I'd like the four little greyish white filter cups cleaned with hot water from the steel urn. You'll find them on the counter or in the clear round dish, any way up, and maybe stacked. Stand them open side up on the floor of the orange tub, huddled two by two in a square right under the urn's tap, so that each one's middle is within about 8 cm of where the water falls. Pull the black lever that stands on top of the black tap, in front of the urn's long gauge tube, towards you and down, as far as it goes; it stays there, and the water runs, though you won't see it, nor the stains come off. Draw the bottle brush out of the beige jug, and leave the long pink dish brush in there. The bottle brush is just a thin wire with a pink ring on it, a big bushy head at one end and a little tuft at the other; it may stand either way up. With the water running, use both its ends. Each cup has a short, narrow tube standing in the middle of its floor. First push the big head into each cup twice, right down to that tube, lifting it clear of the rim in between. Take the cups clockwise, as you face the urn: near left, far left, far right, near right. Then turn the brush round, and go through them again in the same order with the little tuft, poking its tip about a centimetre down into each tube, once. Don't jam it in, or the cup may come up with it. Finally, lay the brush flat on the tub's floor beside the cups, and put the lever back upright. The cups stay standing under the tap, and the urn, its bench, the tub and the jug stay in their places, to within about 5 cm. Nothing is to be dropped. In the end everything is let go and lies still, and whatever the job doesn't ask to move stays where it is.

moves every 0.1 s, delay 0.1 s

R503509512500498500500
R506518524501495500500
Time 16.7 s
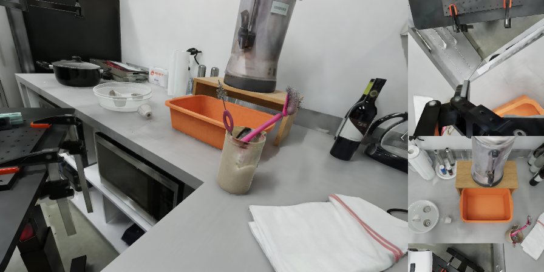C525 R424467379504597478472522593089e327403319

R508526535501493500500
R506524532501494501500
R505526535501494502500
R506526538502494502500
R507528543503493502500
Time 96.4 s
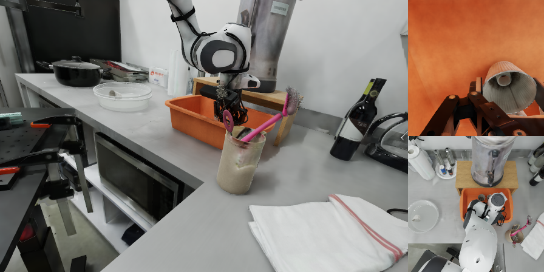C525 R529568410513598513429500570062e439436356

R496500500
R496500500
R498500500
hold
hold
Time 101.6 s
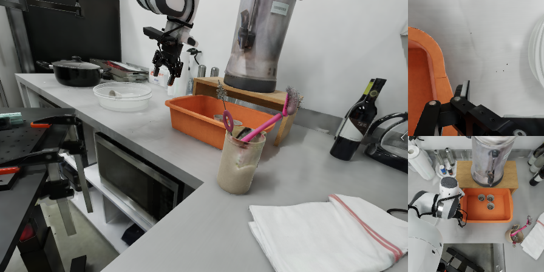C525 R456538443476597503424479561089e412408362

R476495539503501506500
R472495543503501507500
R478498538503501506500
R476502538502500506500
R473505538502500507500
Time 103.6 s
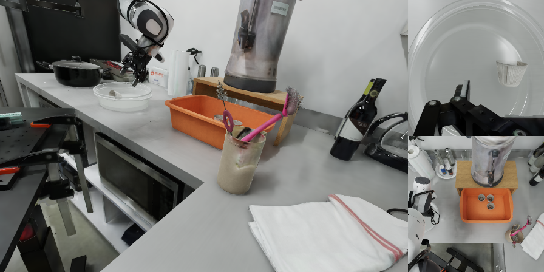C525 R410548468449586495427460556089e415422378

R477515521500502509500
R479512520500502508500
R482510519501502507500
R485509519501503507500
R487507518501503506500
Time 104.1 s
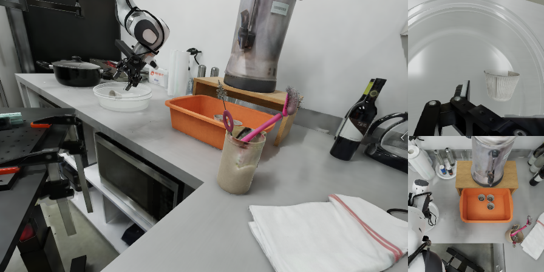C525 R401554470444582492429457555089e416427383

R489506517501503506500
R490505517501503505500
R490505517501503505500
R490505517501503505500
R492504516501503505500
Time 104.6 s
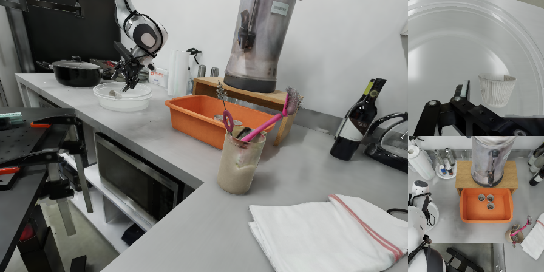C525 R397556471441580491430455555089e416430384

R494503515501503504500
R496502515501503504500
R497501515501503504500
R498501515502503503500
R498501514502503503500
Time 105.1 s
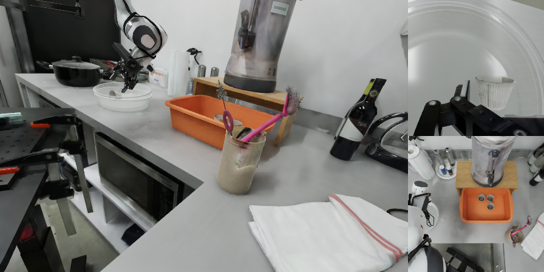C525 R395557472440579490431454555089e417431385

R498501512501503503500
R499502509501502502500
R500501505
hold
hold
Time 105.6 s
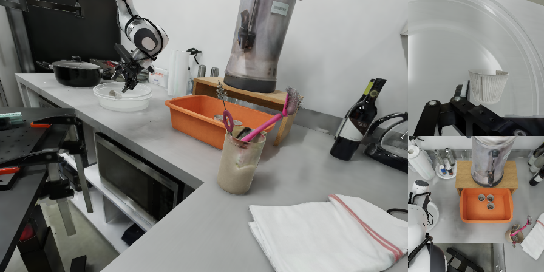C525 R395558476438578493433452556089e418434386

R501498498
R501498498
R501498497
R500499497
R500499497
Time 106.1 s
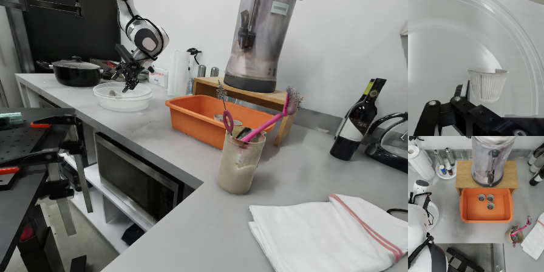C525 R395558476437578493434451557089e418434386

R499499497
R499499497
R500499497
R500500497
R500500497
R500500497
R500500497
R501499497
R501499498
R501499499
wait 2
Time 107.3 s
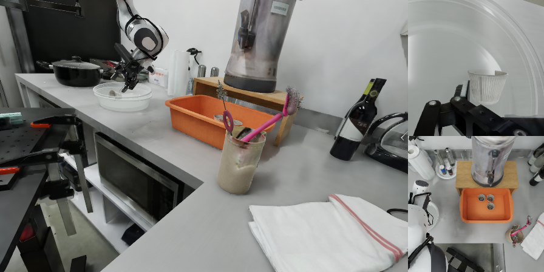C525 R395557476437578493433452557089e418434386

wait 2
R501502500
R501500498505503497500
R501499496511505494500
R499497493516508492500
R496493489518508491500
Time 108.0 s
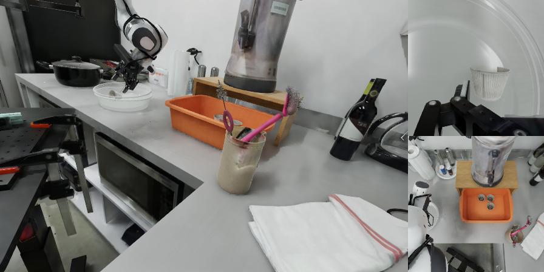C525 R396558476440580499433451556089e418431384

R495493488517510489500
R495494489515511488500
R494498494512511488500
R493501498509511488500
R494502502507510490500
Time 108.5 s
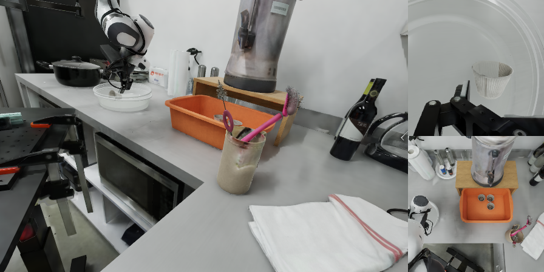C525 R395558473453586522434450556089e416422377

R495500504505507494500
R497498505503504497500
R498496506502502499500
R499494508
R499494508
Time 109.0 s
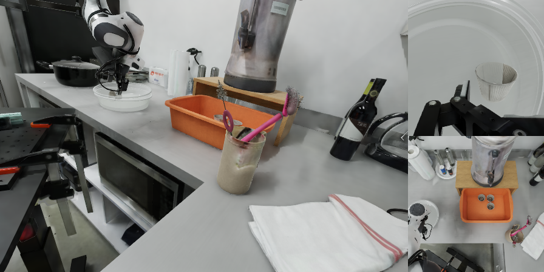C525 R394560472460588527434452558089e415420376

R498494508
R498495507
R498497505
R499499504
R499500502
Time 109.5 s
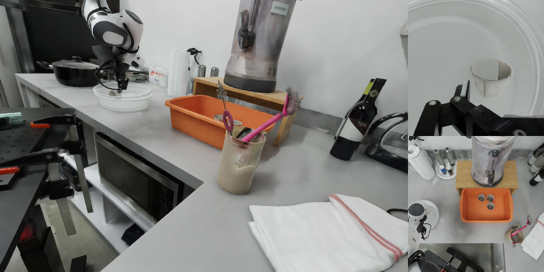C525 R394558473461587529435451558089e414420376

hold
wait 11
R500512502
R498520504
R497526505
R495524506
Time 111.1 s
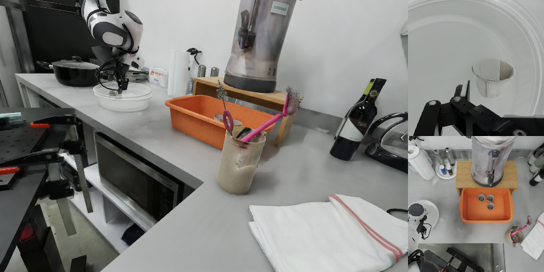C525 R394559473461588529434452558089e414420377

R495524507
R496522507
R498520507
R498518506
R498517506
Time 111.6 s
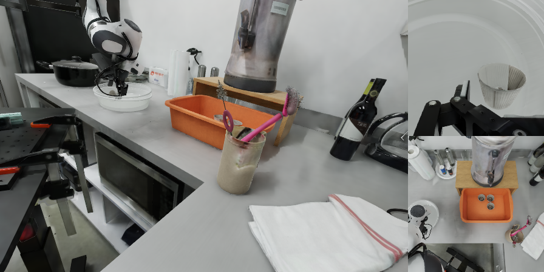C525 R393566474461588529434452558089e416425381

R497516505
R497516505
R497515505
R497512505
R498509504
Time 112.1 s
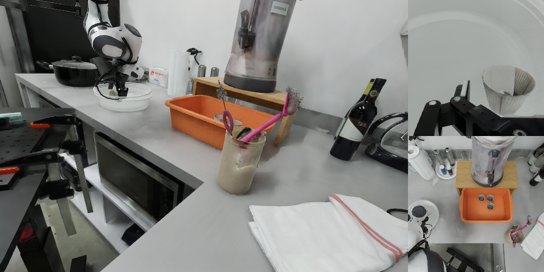C525 R393570475461588529435452558089e417428383

R498507503
R499506503
R499506502
R499506502
R499505502500499500460
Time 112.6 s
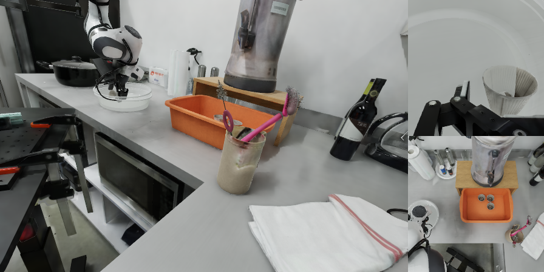C525 R392571476461587529435452558089e417429383

R499503501500499500460
R500501501500500500460
R499499498499500500460
R499499498499500500460
R499499498499500500460
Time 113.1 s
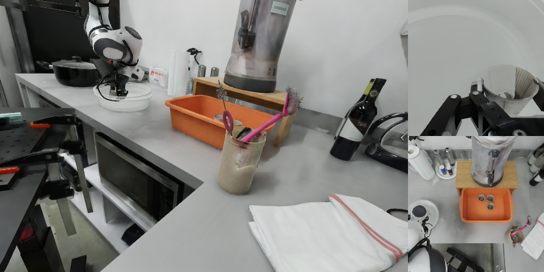C525 R392571476461587529434451557059e417430384

R499499497499500500460
R499499497
R499499497
R499499497
R499499497
R499499497
R499499497
R500499497
R500499497
R500499497
R500499497
R500499497
R500499497
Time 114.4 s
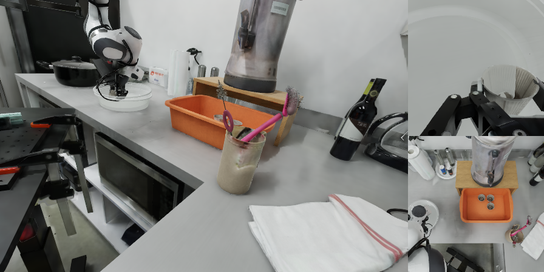C525 R392571476461588529434452557059e417430384

R500499498
R500499498
hold
hold
hold
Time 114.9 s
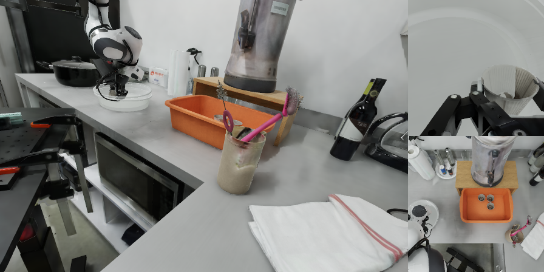C525 R392571476461588528434452558059e417429383

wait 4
R501484500
R502470498500499500490
R510455485499492498490
R518444472497485496490
R527439458495480493490
R533438450495476492490
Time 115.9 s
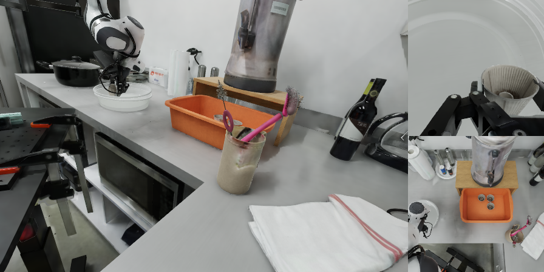C525 R395561472461589523429455553059e413421379

R535443442495474491490
R534448439495473491490
R526461442496477493490
R519472447497480495490
R514480452498482496490
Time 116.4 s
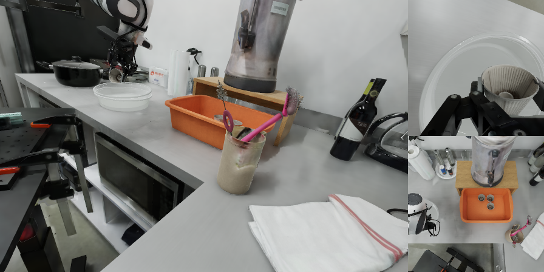C525 R407542451466594504412466534059e402404364

R508488466500486497490
R508492467500486498490
R508494465500486498490
R509495460500484498490
R508495469501487498490
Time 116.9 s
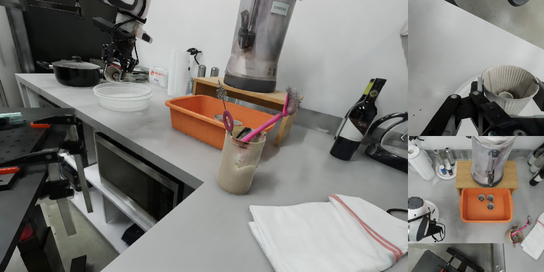C525 R411539435469595494407471521059e394398357

R513501470502484496490
R517508470503481494490
R517510475503481494490
R522520485506480492490
R527528494509478491490
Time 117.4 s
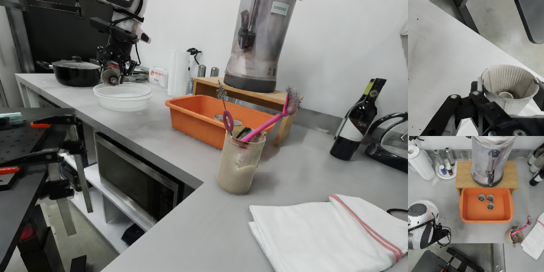C525 R415541421476596487403477505059e391396354

R522525502509482493490
R521531507510481494490
R523537511510479494490
R519534513509482495490
R517537514509482496490
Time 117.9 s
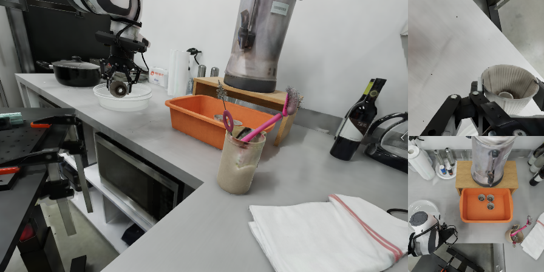C525 R425549417492599490402490482059e394397354

R515537515509483496490
R514535516509483496490
R510529515507487498490
R505526515506491499490
R502523516505494500490
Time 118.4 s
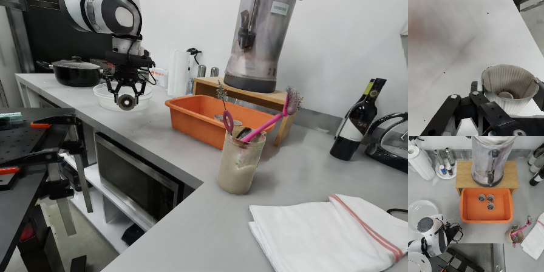C525 R431560416499600496406498465059e403402358

R502521517504496500490
R501520517503497500490
R502519517503497500490
R503519518503497501490
R503519518504497501490
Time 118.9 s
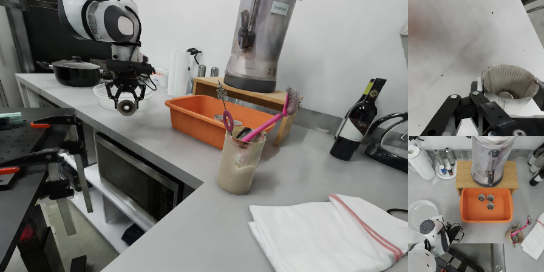C525 R431564416501600496408499462059e406405361

R504519517504498501490
R503517517504498501490
R503514516503498501490
R502511517503498501490
R502509517503498500490
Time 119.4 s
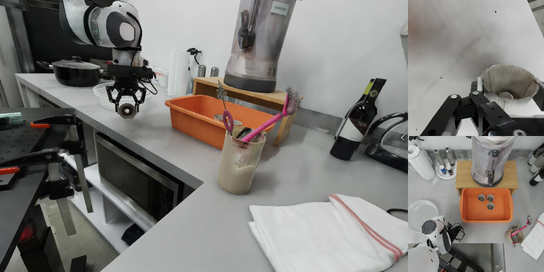C525 R431567416500600497408499461059e408407363

R502508516503498500490
R502508516503498500490
R501508514
R501508510
R501505505
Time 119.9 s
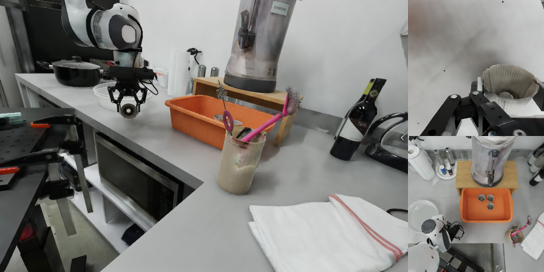C525 R431568419501600499409501459059e409408364

R501502501
hold
R500497498
R500496498
R500496498
R500496498
R500496498
R500496498
R500496498
R499497498
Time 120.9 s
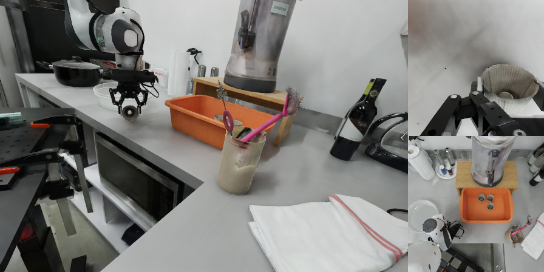C525 R432570421500600500409500459059e411410366

R499498497
R498499497
R497499497
R498500497
R499500498
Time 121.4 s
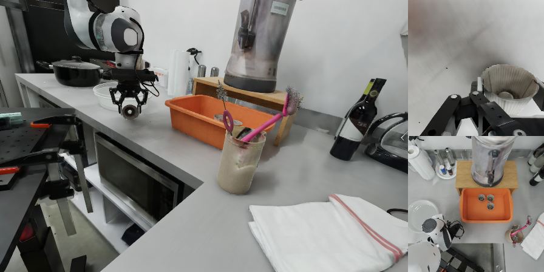C525 R432570420501600500409501459059e411409365

hold
hold
hold
R500500500500501501524
R500500500500500501524
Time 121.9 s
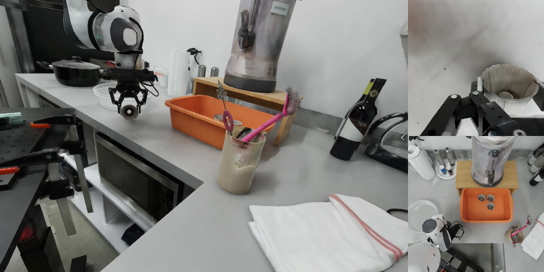C525 R431570420501600500409501459059e410409365

R500500500500500501524
R500500500500500501520
R499500501500500500506
hold
hold
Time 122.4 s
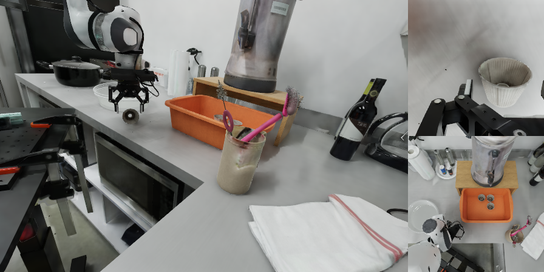C525 R432569420501600500409501459083e411409365

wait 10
R502500499
R502500499
hold
hold
hold
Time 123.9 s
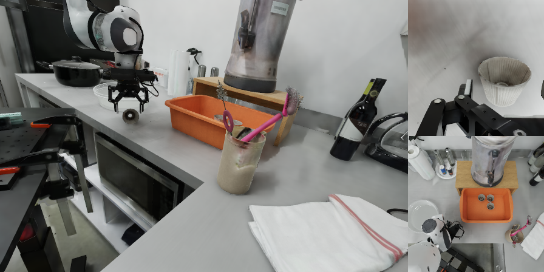C525 R431569420501600500409501459083e410409365

hold
R500486500
R500471500
R500457500500501501500
R500447498
R500453493498506503506
R499462490497512506506
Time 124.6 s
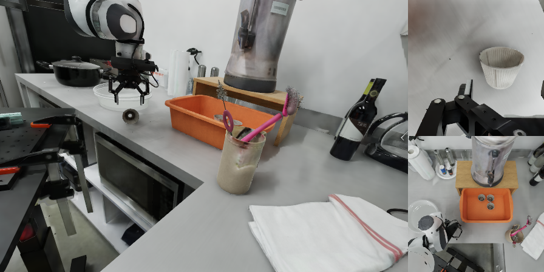C525 R431562422499600500408499462083e406405361

R498477490496517509506
R498488493496520510500
R499495496496521511500
R500497500496523512500
R501496503496524512500
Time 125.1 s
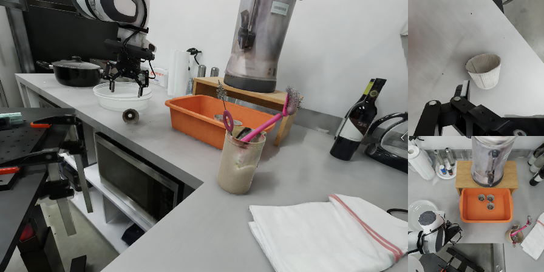C525 R429551417488599493402488485089e399399355

R502496506496525512500
R502498507497525512500
R502499508497525513500
R502500508497525513500
R502501508497525514500
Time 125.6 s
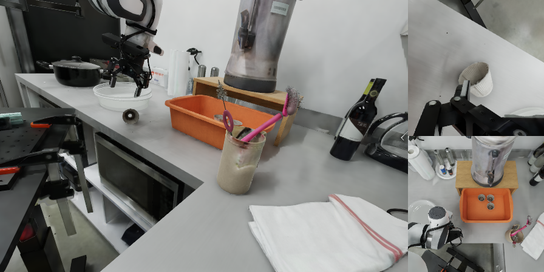C525 R428549415474596492405475517089e400399354

R503501509497526514500
R504502508497526513500
R505502508497526513500
R505502507497526513500
R506502507497526513500
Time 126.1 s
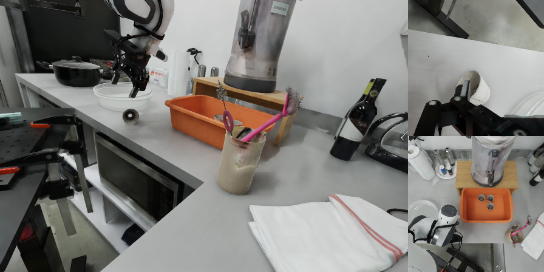C525 R426547414459591497419465548089e404400353

R507502507497526513500
R508502506497526513500
R508502506498526513500
R508502506498527512500
R509501506498527512500
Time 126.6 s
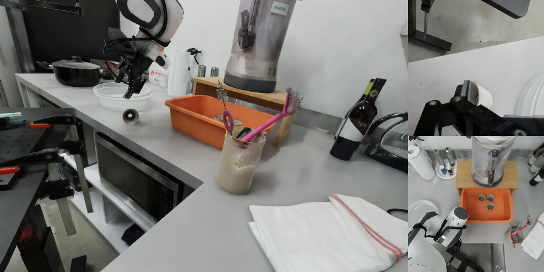C525 R425546414447585507444459572089e407401351

R508501505497527512500
R508501504497526512500
R507502503497526512500
R507503501497526512500
R506503500497527512500
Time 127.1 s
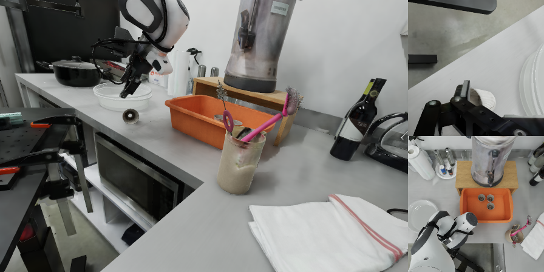C525 R426545415441578521476458588089e409402349

R505504499497527512500
R506505499496527512500
R506506499496526511500
R507508500496526511500
R508509501496526511500
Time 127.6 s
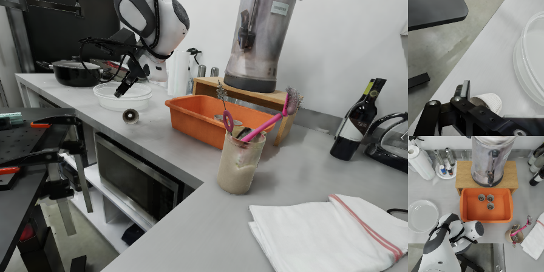C525 R426545415439571535508462592089e410402347

R510512501496527511500
R511515501495527511500
R512518501495527510500
R512520501495527510500
R512521501495527510500
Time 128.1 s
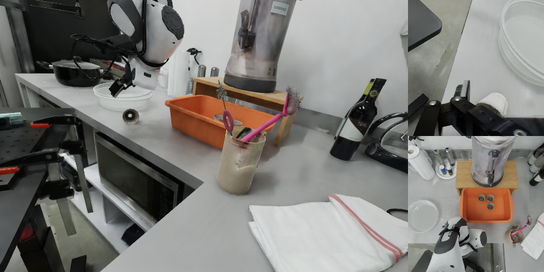C525 R427546416444565551545472585089e412403345

R512521500495526511500
R513521500494526511500
R513521500494526511500
R513520500494525510500
R511520499495524510500
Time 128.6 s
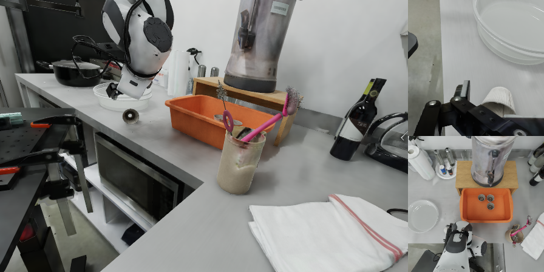C525 R429550418453561564572485567089e415405345

R509517499495520508500
R509517498495519508500
R509517499495519508500
R508515499495517507500
R506513498497512504500
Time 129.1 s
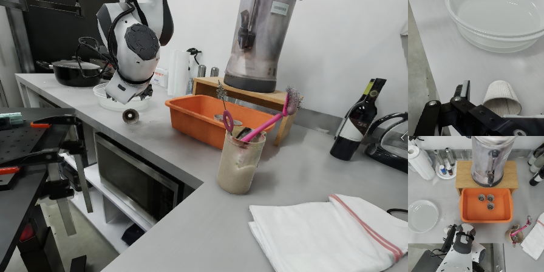C525 R431554418463559572588496548089e417407345

R505511498497507502500
R505509497498504501500
R505508497498503501500
R504508498499503500500
R504508498499503500500
